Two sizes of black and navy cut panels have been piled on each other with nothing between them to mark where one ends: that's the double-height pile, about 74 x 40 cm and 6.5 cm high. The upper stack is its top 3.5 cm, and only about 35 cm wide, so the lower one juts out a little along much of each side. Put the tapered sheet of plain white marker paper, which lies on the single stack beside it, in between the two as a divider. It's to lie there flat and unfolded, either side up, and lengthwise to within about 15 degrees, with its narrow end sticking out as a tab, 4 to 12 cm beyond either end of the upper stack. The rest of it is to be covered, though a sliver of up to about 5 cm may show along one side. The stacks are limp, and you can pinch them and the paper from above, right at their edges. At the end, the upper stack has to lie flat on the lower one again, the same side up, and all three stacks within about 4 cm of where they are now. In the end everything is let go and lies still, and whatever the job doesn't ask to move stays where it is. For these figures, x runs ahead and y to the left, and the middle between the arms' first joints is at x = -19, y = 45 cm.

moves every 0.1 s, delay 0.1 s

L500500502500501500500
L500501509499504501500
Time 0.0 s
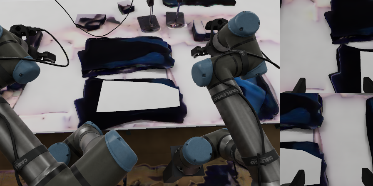C557 R576649397499588547600499504087 L392648387498588548600500506088

L501502519497509501500
L503503531495514503500
L506507541494518503500
L511512552493522504500
L518519562492526505500
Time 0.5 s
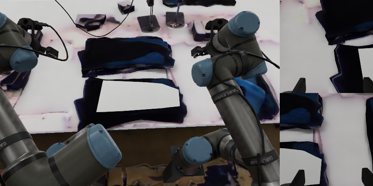C557 R576649397499588547600499504087 L393650399504591542599502487088

L528528571491529506500
L539538577491531507500
L552548580491532507500
L566558580492534507500
L579568575492534507500
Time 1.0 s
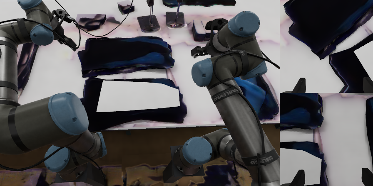C557 R576649397499588547600499504087 L409666432511596525582506443088

L589576567492534508500
L597582557492534509500
L601586545493533508500
L600586532494530507500
L594582520495527507500
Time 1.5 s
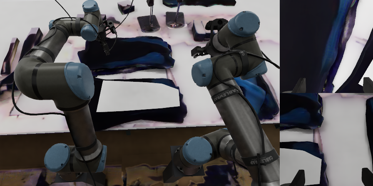C557 R576649397499588547600499504087 L450702459507599508541504409088

L584574510496523506500
L571563503497519505500
L554548499497514504500
L533530499498509503500
L514513500499504501500
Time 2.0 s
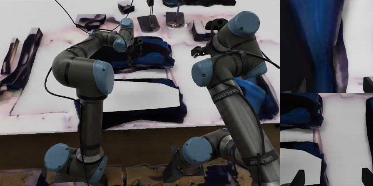C557 R576649397499588547600499504087 L483731463500600500510500401088

L503504500
hold
hold
hold
R495504502499498499500
R483517509497491497500
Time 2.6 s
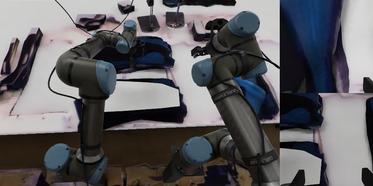C557 R576649397499588547600499504087 L485733463500600500508500400088

R464536516495482495500
R444556521492472492500
R428571518490465490500
R417584510489459488500
R412594498488454488500
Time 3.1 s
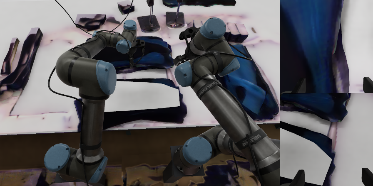C557 R558666403494592538593492535087 L485733463500600500508500400088

R413600484488451488500
R419601470488450488500
R429597458489452489500
R441589452489455489500
R456577451490459491500
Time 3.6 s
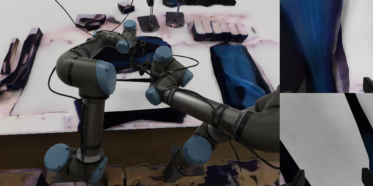C557 R521710394492599515542490590087 L485733463500600500508500400088

R469564454491465492500
R481547462494473495500
R490529476496484496500
R497512489498493499500
R499504497
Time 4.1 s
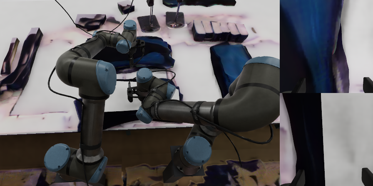C557 R507737375500600500492500600087 L485733463500600500508500400088

hold
hold
hold
hold
R500501500500500500460 L500500499500500500463
R500501499500500500460 L500501499500500500463
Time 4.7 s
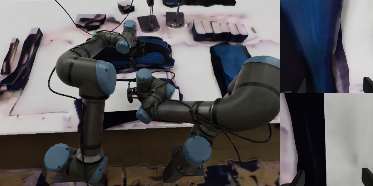C557 R507738375500600500491500600086 L485733463500600500508500400087

R500502499500500500460 L500502498500500500464
R500502499500500500460 L500501499501500500479
R500502499500500500473 L500502497500500500494
R500503499500500500484 L500501497
R500503499 L501501497
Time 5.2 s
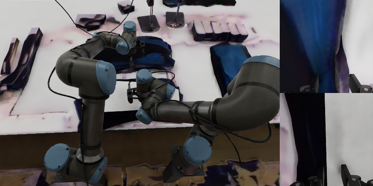C557 R507739374500600500491500600029 L485734463500600500508500400051

R500500500 L500500500
R500500500 L500500500
hold
hold
hold
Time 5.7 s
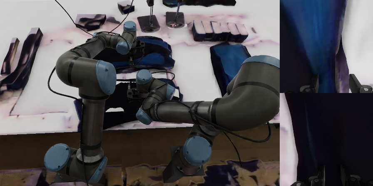C557 R507739374500600500491500600028 L485734462500600500508500400051

hold
R499501500 L500501498
L500501497
R499501500501500500471 L500500498500500500460
R500501499501500500471 L500500498500500500460
R501501499500500500473 L500500498500500500460
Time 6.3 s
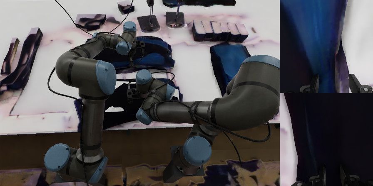C557 R507739374500600500491500600026 L485735462500600500508500400051

R503500499500500499489 L501501497499500500464
R502501499500500499491 L500501497499500500464
R502499499500500499491 L501501497499500500464
R501500500500500500491 L501501498
hold
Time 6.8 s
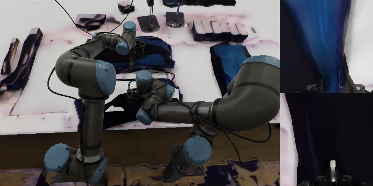C557 R507739374500600500491500600009 L485734462500600501508501400036

hold
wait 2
R501493500 L500493498
R501486500 L500484498
R500487500 L500485499
R499493500 L501488502
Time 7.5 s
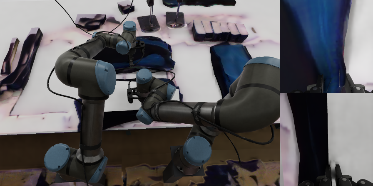C557 R507736374500600500491500600009 L485733461500600499508499400036

L501494502
L501495501
L501495502
L501495502
L501496501
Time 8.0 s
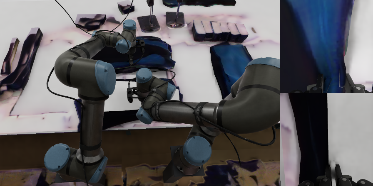C557 R507736374500600500491500600009 L485731462500600500508500400035

L500497500500500500465
L500500500500500500474
L500501499499500500483
L500501500500500500491
hold
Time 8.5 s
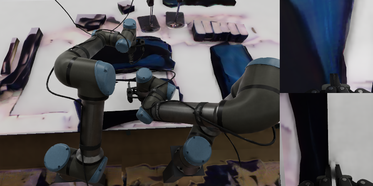C557 R507735374500600500491500600009 L485730462500600500508500400000

hold
hold
hold
hold
hold
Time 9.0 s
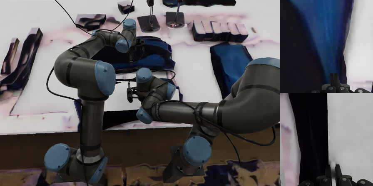C557 R507735374500600500491500600009 L485730462500600500508500400000

L500501499500500501528
L499501498500500501528
L500501497500500500528
L500501497500500500515
L500498498
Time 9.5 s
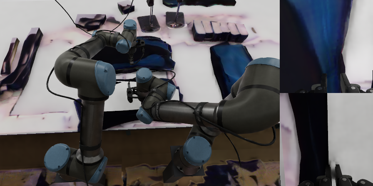C557 R507735374500600500491500600009 L485731461500600500508500400027

L500496498
L500496497
L500497497
L500497498
L500500500
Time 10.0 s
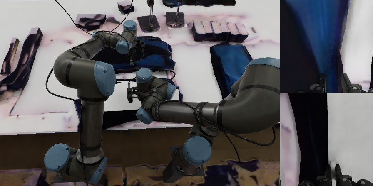C557 R507735374500600500491500600009 L485731460499600500508500400028

L500500500
hold
hold
hold
hold
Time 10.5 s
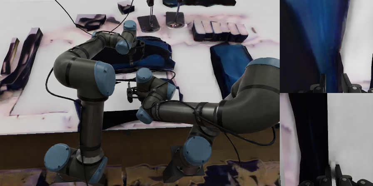C557 R507735374500600500491500600009 L485731460500600500508500400028

L500499501
hold
L500499503
L500499503
L500499504
L499499504
L500499504
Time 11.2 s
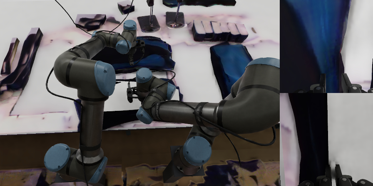C557 R507735374500600500491500600009 L485731461499600500508500400028

L500499504
L500499504
L500499504
L499499503
L500500502
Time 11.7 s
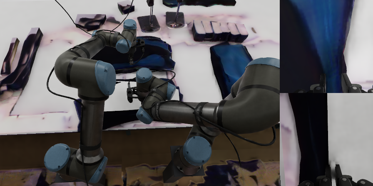C557 R507735374500600500491500600009 L485731462499600500508500400028

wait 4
L500501500
L500503500
L500503500
L500504500
L500504500
L500504499
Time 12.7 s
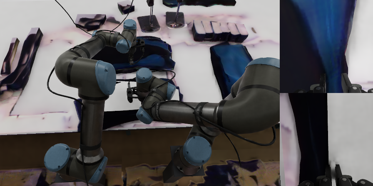C557 R507735374500600500491500600009 L485732462500600500508500400028

L499504499
L499504499
L500504500
L500504499
L500504499
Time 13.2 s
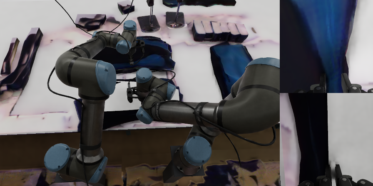C557 R507735374500600500491500600009 L485733462500600500508501400028

L500503499
L500500500
hold
hold
hold
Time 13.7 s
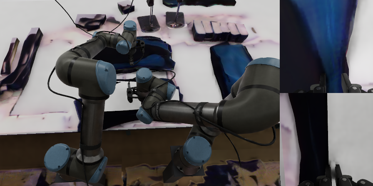C557 R507735374500600500491500600009 L485733463500600500508500400028

hold
hold
hold
hold
hold
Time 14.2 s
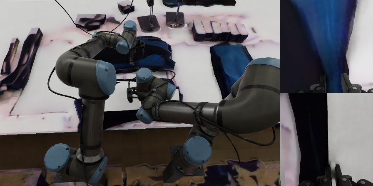C557 R507735374500600500491500600009 L485733462500600500508500400028

hold
hold
hold
hold
hold
L500501500
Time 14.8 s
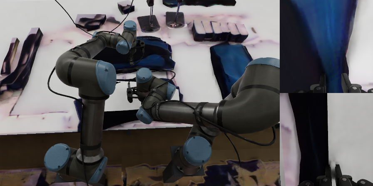C557 R507735374500600500491500600009 L485733462500600500508500400028

L500502500
L500502500
L500502500500500500472
L500501499500500500472
L500501499500500500472
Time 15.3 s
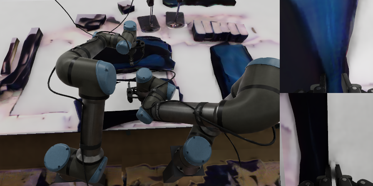C557 R507735374500600500491500600009 L485734463500600501508501400020

L499499497499500500487
L500498498499500500491
L500498499500500500491
L500498499500500500491
hold
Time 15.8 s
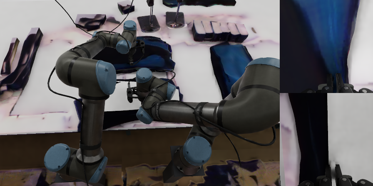C557 R507735374500600500491500600009 L485733462500600500508500400009

hold
hold
hold
hold
hold
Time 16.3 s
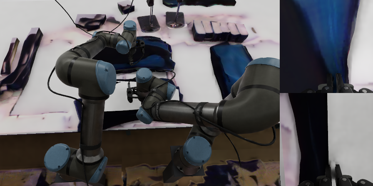C557 R507735374500600500491500600009 L485733462500600500508500400009

hold
hold
L500500500500500500519
L500500500500500500519
L500500500500500500519
L500500500500500500510
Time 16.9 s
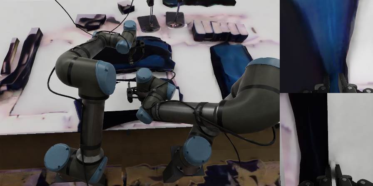C557 R507735374500600500491500600009 L485733462500600500508500400021

L500500500
L500500500
L500499500
hold
hold
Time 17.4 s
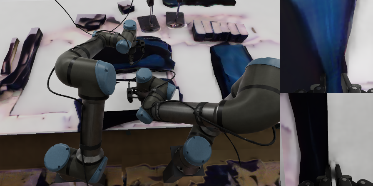C557 R507735374500600500491500600009 L485732462500600500508500400027

hold
hold
hold
hold
hold
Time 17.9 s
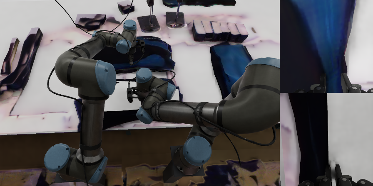C557 R507735374500600500491500600009 L485732462500600500508500400027

hold
hold
hold
L501500501500500500495
L502500501500500500495
L503500501500500500495
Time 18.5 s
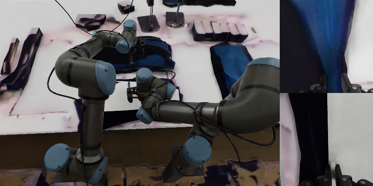C557 R507735374500600500491500600009 L485732462500600500508500400025

L503502501
L503502501
L503502501
L503502501
L503502501
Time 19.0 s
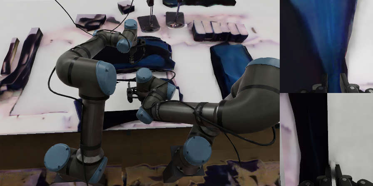C557 R507735374500600500491500600009 L486731463500600500508500400023

L503502501
L503502501
L502502502
L502502501
L501502501
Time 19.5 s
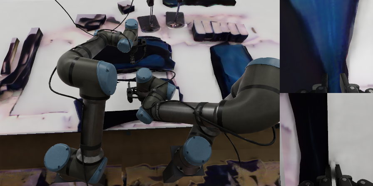C557 R507735374500600500491500600009 L487731463500600500508500400023

L501503500
L500503500
L500502500
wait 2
L500502500
L500502500
L500503500
L500502500
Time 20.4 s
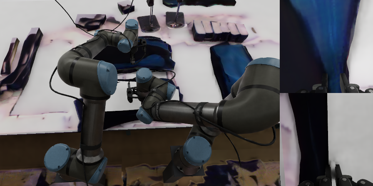C557 R507735374500600500491500600009 L488732463500600500508500400023

L500502500
L500502500
L500503500
L500503500
L500503500
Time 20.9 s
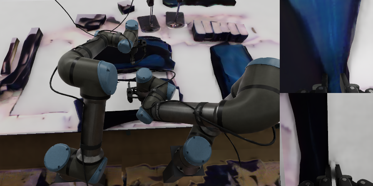C557 R507735374500600500491500600009 L488733463500600500508500400023

L500503500
L500504500
L500500500
hold
hold
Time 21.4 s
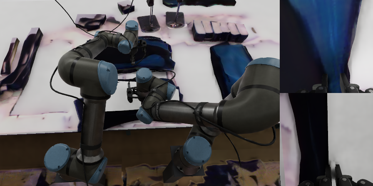C557 R507735374500600500491500600009 L488734463500600500508500400023

hold
hold
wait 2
L500500499
L500500499500500500477
L500500499500500500477
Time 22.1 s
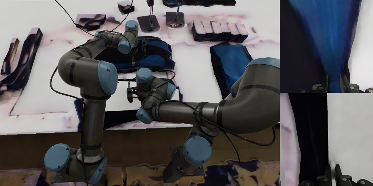C557 R507735374500600500491500600009 L488734463500600500508500400023

L500500499500500500478
L500501499500500500492
hold
hold
hold
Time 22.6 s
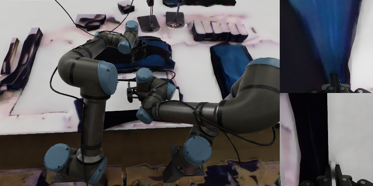C557 R507735374500600500491500600009 L488734463500600500508500400000

hold
hold
hold
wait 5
L499490498499500500522
L499480497499500500522
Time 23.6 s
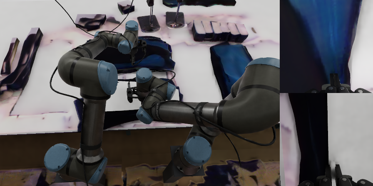C557 R507735374500600500491500600009 L488734463500600500508500400000

L496480494500500500522
L494487494501500500510
L493495493
L493495494
L494495494
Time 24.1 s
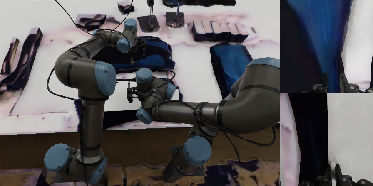C557 R507735374500600500491500600009 L486730461499600499508500400022

L494495495
L495496495
L495496496
L495496496
L496496497
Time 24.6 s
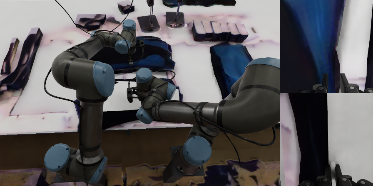C557 R507735374500600500491500600009 L484729458499600499508500400022

L496496497
L497496498
L497496498
L497497498
L497497498
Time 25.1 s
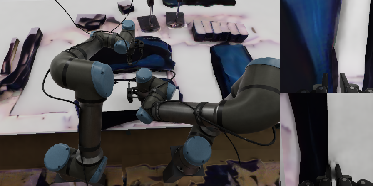C557 R507735374500600500491500600009 L483729457499600499508500400022

L497496498
L497496499
L497496499
L498498500
L499499500
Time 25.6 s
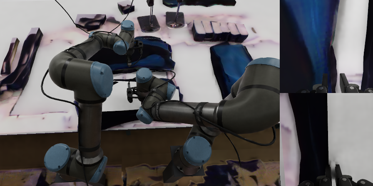C557 R507735374500600500491500600009 L482729456499600499508500400022

L499500500
L499500500
L499501500
L499501501
hold
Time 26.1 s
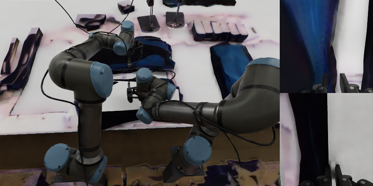C557 R507735374500600500491500600009 L482729456500600500508500400022

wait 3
L500501500
L500502500
L500503500
L500503499
L500503500
L500503500
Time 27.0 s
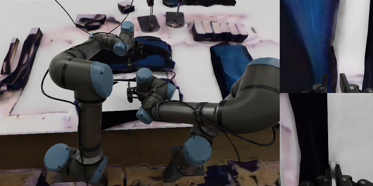C557 R507735374500600500491500600009 L482730456499600500508500400022

L500502500
L500502500
L500503500
L500503500
L500503500
